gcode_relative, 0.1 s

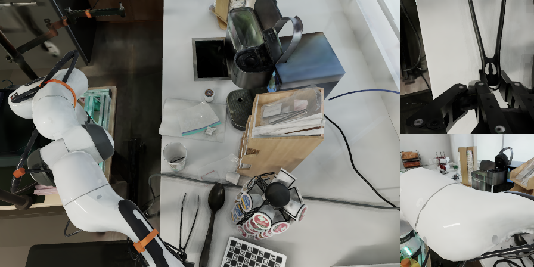R 413 -548 46, 17 55 -82, 96 -27 2, 20. Camera 473 -572 1002, 4 45 -89, 100 -8 0

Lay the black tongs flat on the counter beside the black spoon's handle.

G91 G1 X-0.1 Y-0.1 Z-1.8 A0.0 B0.0 C0.0 S0.0
